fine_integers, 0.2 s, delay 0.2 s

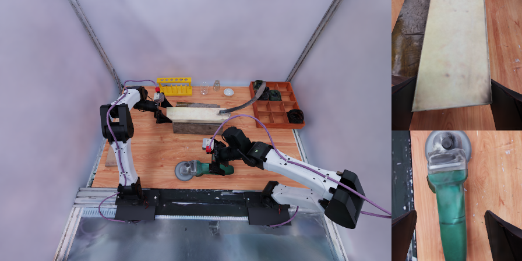R 142 -40 141, 4 77 -64, 100 -6 -1, 87. L 424 171 117, -1 -96 -29, -100 0 1, 85. Camera -116 13 857, 51 2 -86, 2 -100 -2
14200,-3982,14088,-17609,-16393,-8162,8716,42415,17118,11692,14225,-14168,10467,8453

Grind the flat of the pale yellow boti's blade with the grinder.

13539,-3310,14259,-17404,-17247,-7545,8740,42509,17217,11520,14256,-14380,10437,4353
